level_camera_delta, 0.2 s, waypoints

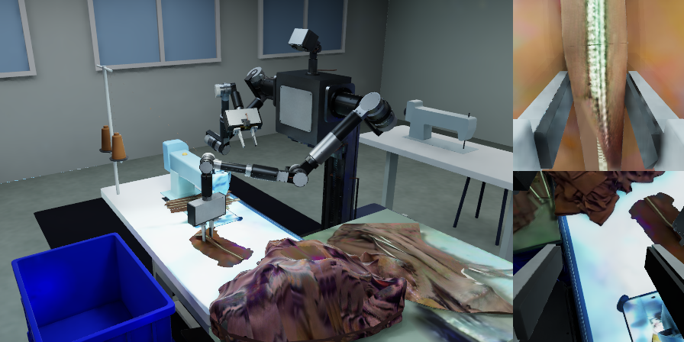R -30 539 1811, 25 67 -70, -94 1 -33, 44. L -190 839 1559, -3 100 4, 72 -1 69, 25. Camera 869, 0 34 94, 100 0 0

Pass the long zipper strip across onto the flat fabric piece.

R497503500500500500501 L500500500500500500489
